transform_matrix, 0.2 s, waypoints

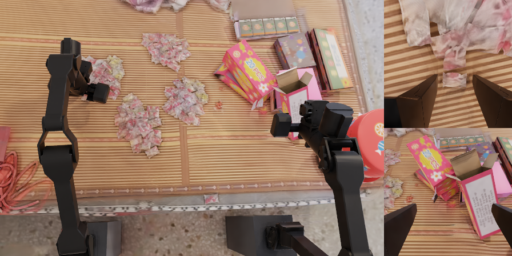R 350 -307 254, 73 1 -69, 1 -100 -1, 86. L 491 332 19, 4 -2 -100, -23 -97 1, 40. Camera 83 90 1012, 28 -12 -95, -3 -99 12
right matrix: 0.688 0.011 0.725 0.350 0.001 -1.000 0.013 -0.307 0.725 -0.008 -0.688 0.254; gripper: 0.086
left matrix: 0.971 -0.234 0.044 0.491 -0.234 -0.972 -0.016 0.332 0.046 0.006 -0.999 0.019; gripper: 0.040

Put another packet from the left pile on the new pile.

right matrix: 0.687 0.011 0.727 0.350 0.001 -1.000 0.014 -0.307 0.727 -0.008 -0.687 0.255
left matrix: 0.971 -0.237 0.044 0.491 -0.236 -0.972 -0.016 0.333 0.047 0.005 -0.999 0.016
